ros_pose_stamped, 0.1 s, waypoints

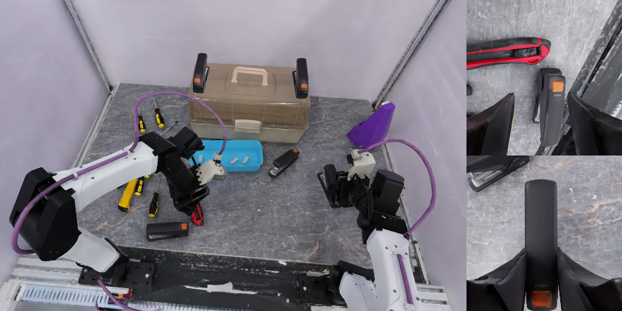R 268 -305 131, 81 23 -53, 25 -97 -4, 29. L 188 122 111, -9 -38 -92, -90 -36 23, 53. Camera -127 -19 854, 55 3 -83, 7 -100 1
right_pose: {position: {x: 0.2683, y: -0.3046, z: 0.1305}, orientation: {x: -0.870, y: -0.101, z: -0.476, w: 0.078}}
right_gripper: {position: 0.0289}
left_pose: {position: {x: 0.1884, y: 0.1217, z: 0.1108}, orientation: {x: 0.823, y: -0.532, z: 0.067, w: 0.185}}
left_gripper: {position: 0.0534}

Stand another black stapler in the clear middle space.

right_pose: {position: {x: 0.2880, y: -0.3268, z: 0.1596}, orientation: {x: -0.841, y: -0.135, z: -0.516, w: 0.088}}
right_gripper: {position: 0.0000}
left_pose: {position: {x: 0.1799, y: 0.1320, z: 0.1117}, orientation: {x: 0.820, y: -0.552, z: 0.051, w: 0.142}}
left_gripper: {position: 0.0540}
